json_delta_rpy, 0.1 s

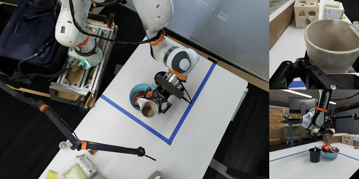R 410 -284 209, -42 -82 -39, -90 44 3, 73. Camera 376 -425 997, -7 29 -96, 97 23 0

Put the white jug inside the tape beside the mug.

{"arm": {"position": {"x": 4.1, "y": 26.2, "z": 3.9}, "rotation": {"roll": 0.1, "pitch": 0.1, "yaw": 0.7}, "grip": 0.37}}
